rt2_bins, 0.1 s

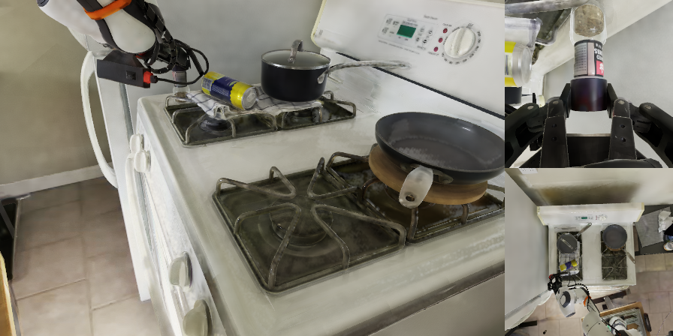R 582 426 107, 78 34 -53, -40 92 -1, 41. Camera 231 -373 338, 50 68 -53, 82 -58 3

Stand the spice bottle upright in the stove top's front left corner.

0 128 128 127 128 128 128 253
